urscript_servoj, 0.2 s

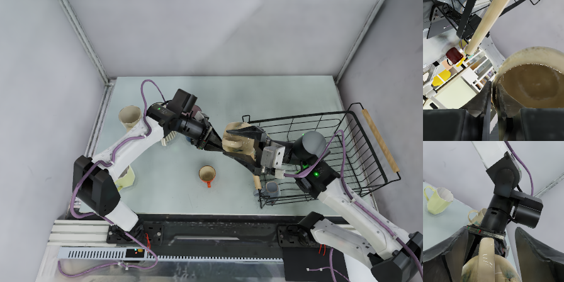R joints 39 51 45 19 -49 -34, 164 -25 379, 2 99 16, 71 -13 70, 52. L joints -33 91 81 -47 51 -78, 213 -17 267, -14 -85 -52, 54 -50 68, 4. Camera -174 -3 966, 51 4 -86, 2 -100 -3
servoj([0.6791, 0.8848, 0.7936, 0.3382, -0.8565, -0.5897]) # right
rq_move(97) # right
servoj([-0.5833, 1.5963, 1.4144, -0.8231, 0.8904, -1.3604]) # left
rq_move(242) # left

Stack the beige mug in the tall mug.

servoj([0.6727, 0.8783, 0.7916, 0.3115, -0.8582, -0.5905]) # right
rq_move(1) # right
servoj([-0.5844, 1.5916, 1.4203, -0.8182, 0.9076, -1.3602]) # left
rq_move(255) # left
